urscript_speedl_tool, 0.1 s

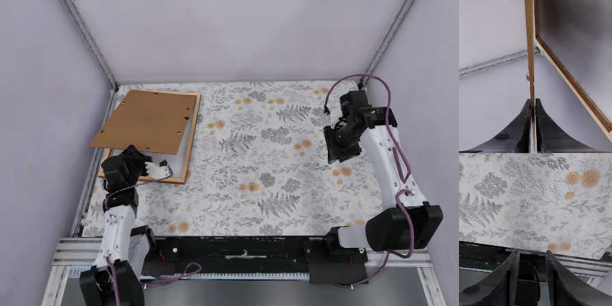R 313 755 400, -5 97 25, 98 0 18, 30. L -341 796 466, 10 35 93, -8 93 -35, 3. Camera 959, -2 87 49, 100 2 0

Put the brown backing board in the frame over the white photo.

speedl(in_tool([0.000, 0.000, 0.000, 0.00, 0.00, 0.00]), a=5) # right
rq_move(167) # right
speedl(in_tool([-0.011, 0.014, 0.007, 0.03, 0.00, -0.10]), a=5) # left
rq_move(255) # left
